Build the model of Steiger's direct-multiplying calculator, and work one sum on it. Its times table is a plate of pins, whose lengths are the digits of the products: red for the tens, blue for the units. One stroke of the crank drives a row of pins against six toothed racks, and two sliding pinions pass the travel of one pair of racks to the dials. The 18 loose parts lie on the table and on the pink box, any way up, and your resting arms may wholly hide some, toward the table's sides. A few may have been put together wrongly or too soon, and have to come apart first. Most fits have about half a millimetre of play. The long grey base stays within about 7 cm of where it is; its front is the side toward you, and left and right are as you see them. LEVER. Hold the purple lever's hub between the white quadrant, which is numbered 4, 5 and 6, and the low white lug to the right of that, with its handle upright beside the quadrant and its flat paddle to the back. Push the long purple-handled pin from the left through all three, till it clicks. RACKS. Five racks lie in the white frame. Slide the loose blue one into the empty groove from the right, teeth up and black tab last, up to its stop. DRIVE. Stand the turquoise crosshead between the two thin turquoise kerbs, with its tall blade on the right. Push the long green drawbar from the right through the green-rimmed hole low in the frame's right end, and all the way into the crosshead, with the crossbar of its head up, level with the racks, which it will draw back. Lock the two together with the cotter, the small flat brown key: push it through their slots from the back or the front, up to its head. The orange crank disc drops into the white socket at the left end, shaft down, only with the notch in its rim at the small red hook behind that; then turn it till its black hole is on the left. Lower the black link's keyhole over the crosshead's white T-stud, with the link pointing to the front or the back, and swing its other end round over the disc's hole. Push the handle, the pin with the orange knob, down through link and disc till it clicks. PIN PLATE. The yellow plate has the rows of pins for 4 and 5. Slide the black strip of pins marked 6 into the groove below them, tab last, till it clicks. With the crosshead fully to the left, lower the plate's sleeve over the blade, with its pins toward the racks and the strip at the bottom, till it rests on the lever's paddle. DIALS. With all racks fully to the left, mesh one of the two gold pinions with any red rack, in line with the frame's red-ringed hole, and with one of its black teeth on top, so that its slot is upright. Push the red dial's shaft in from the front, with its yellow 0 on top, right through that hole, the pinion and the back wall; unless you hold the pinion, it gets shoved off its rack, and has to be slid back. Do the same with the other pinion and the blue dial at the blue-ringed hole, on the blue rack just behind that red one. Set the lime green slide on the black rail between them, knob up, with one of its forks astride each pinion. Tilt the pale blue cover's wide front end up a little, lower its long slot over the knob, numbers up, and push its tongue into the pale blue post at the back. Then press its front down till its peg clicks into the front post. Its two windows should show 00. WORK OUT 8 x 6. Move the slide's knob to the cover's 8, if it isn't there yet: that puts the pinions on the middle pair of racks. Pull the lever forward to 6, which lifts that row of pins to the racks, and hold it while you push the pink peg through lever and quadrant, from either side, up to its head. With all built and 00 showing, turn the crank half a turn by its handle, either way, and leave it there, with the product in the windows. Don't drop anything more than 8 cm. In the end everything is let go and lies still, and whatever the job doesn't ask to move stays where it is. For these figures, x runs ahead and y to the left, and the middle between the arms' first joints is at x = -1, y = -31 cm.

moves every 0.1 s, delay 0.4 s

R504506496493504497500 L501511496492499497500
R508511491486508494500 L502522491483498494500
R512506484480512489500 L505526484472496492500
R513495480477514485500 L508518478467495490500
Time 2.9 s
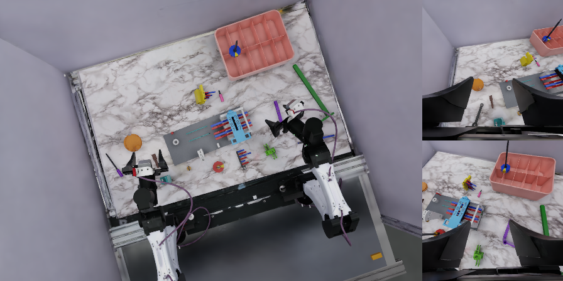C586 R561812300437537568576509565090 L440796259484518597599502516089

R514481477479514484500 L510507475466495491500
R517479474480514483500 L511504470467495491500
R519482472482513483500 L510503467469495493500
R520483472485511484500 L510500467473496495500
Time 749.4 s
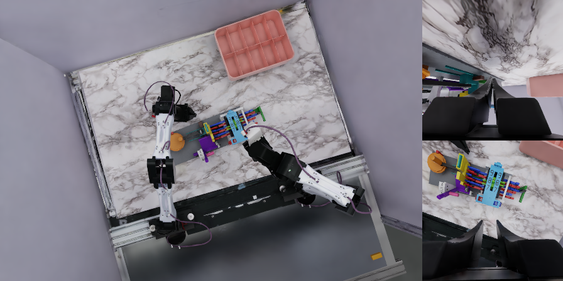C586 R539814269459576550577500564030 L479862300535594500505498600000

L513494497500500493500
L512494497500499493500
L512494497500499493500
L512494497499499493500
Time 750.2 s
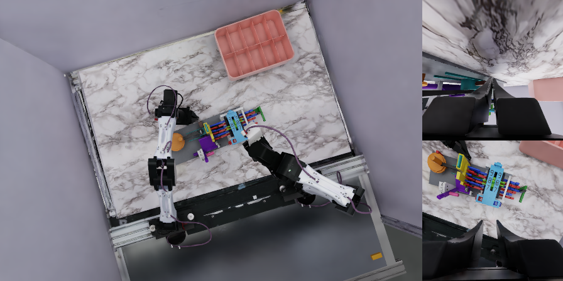C586 R539814269459576550577500564030 L482862299537593502505496600000

hold
L498501500
L498503500
L498502499
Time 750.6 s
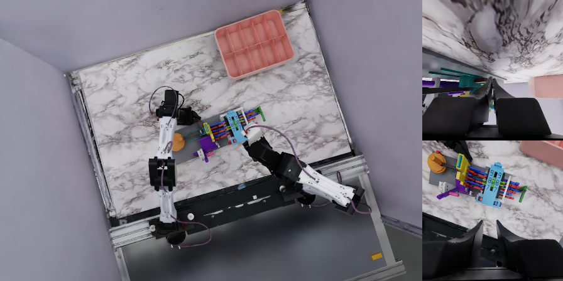C586 R539813269459576550577500564030 L485861299541591502504495600000

L498502500
L498502500
L498502500
L498502500
L498502500
L500502498
L501502497
L502503493
L502501492
L503498493
L503495496502501500500
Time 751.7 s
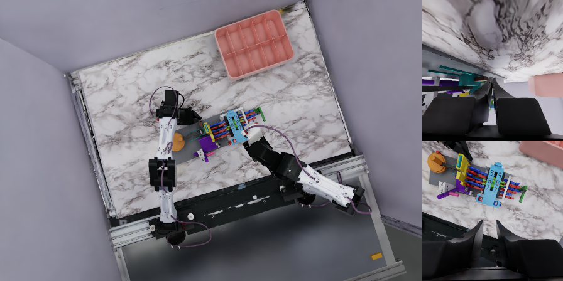C586 R539813269459576550577500564030 L485860298542591503504495600000

L503495498
L504497498
L504498497
L504498497
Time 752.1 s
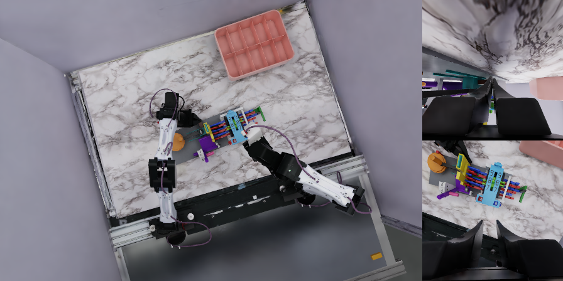C586 R539813269459576550577500564030 L484862296542591502504496600000

L503498497
L504498497
L503498497
L503498497
L502498497
L502499498
L502500498
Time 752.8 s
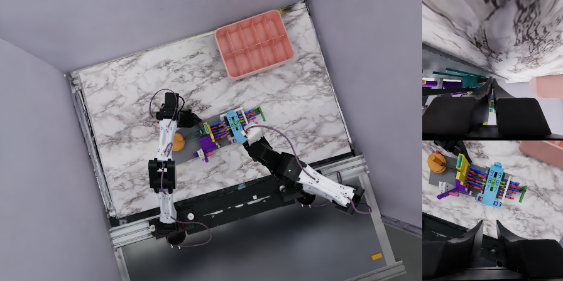C586 R539813269459576550577500564030 L485861296542591503504495600000

L501500498
L501501498
L501500498
L501501498
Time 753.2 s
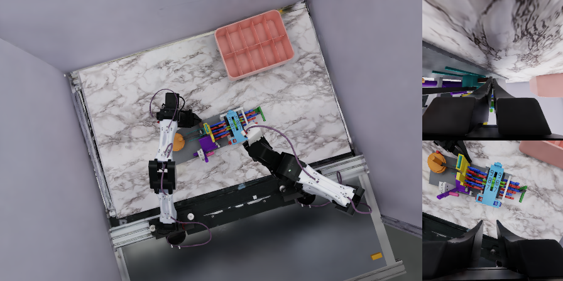C586 R539813269459576550577500564030 L485861296541591503504494600000

L501500498
L501500498
L501501498
L501500498
L496497500
L492493502498500500500
L489488505499499500500
L487484508500499500500
L487490510
L488494512503498500500
L490499512503498500500
L490501512503498500500
L490501513504498500500
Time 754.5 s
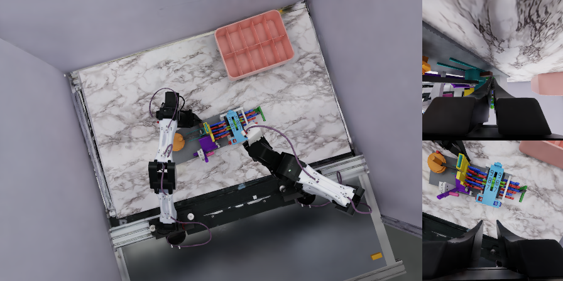C586 R539813269459576550577500564030 L485857295541591500506497600000

L490501514504498500500
L491502513504498500500
L492503511503498500500
L496506506
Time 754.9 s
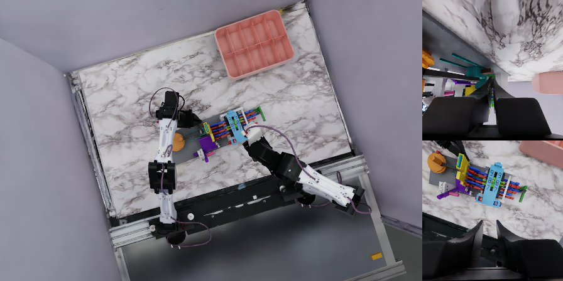C586 R539813269459576550577500564030 L485856295541591499506498600000

L500507504
L501506502
L502504501
hold
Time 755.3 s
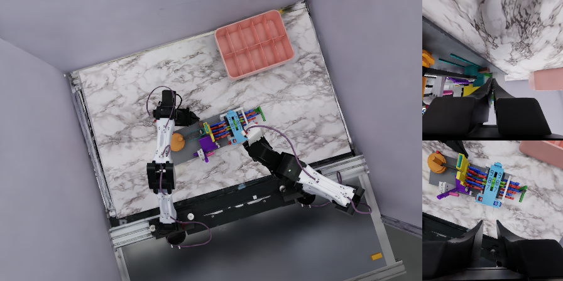C586 R539813269459576550577500564030 L482855297541591503504495600000

hold
hold
hold
hold
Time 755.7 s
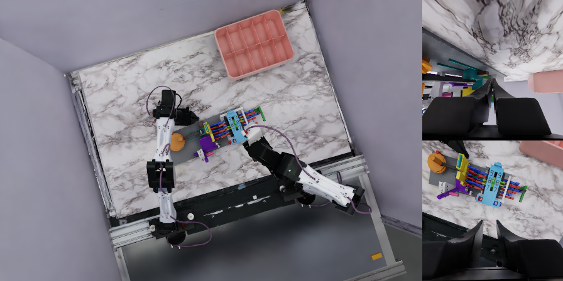C586 R539813269459576550577500564030 L482857298541591503504495600000

L498493495498500500514
L496487492497500500513
L495472488496500500538
L494458484496500500528
L494445480498500500519
L494435475
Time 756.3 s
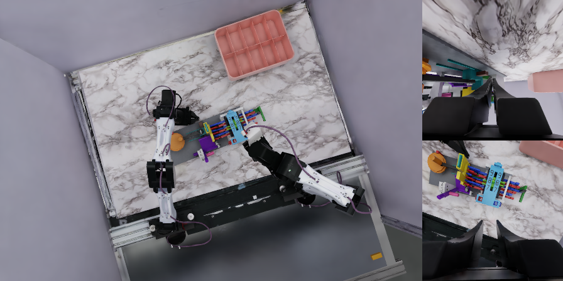C586 R539813269459576550577500564030 L482856298541591503504495600012

L495431474
L496432474
L496442475501500500500
L496453475
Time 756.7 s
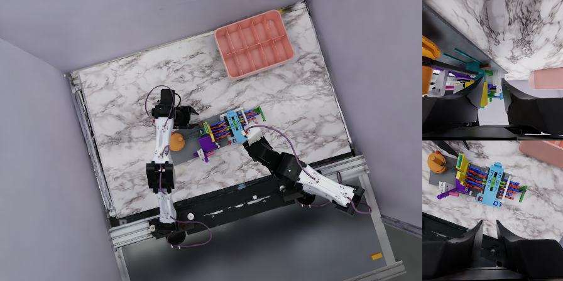C586 R539813269459576550577500564030 L482850295541591499504499600039

L497462477500500500500
L497465480
L497470484
L497473486502500500500
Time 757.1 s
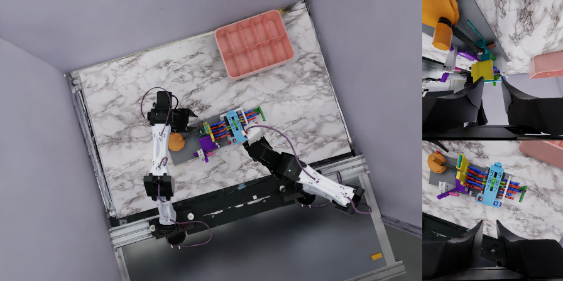C586 R539813269459576550577500564030 L481833290541591502504496600039

L497478490
L497482491
L497484492
L497485492
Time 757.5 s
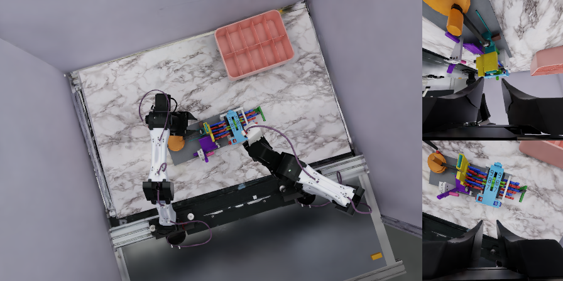C586 R539813269459576550577500564030 L481828287541591501505496600039

L497485492
L497485492
L498486493
L499491495
L500498497
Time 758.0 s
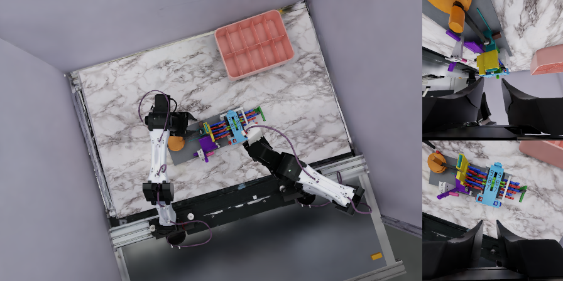C586 R539813269459576550577500564030 L481826287541591502505496600039

L500503500
L500504501
L500504501
L500504502
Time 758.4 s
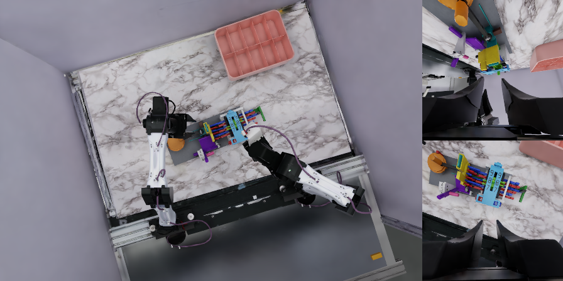C586 R539813269459576550577500564030 L480822285541591504504494600039

L500504502
L500504502
L500504502
L500503502
L500503501
L500503502
L500503502
L500503501
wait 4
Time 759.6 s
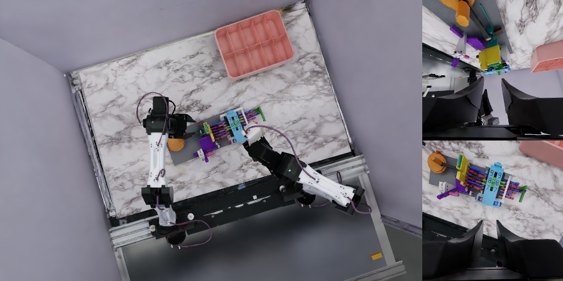C586 R539813269459576550577500564030 L480822285541591503504495600039

hold
hold
hold
hold
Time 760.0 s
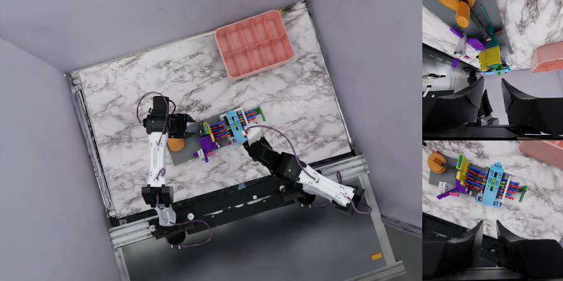C586 R539813269459576550577500564030 L480823285541591503504495600039

done
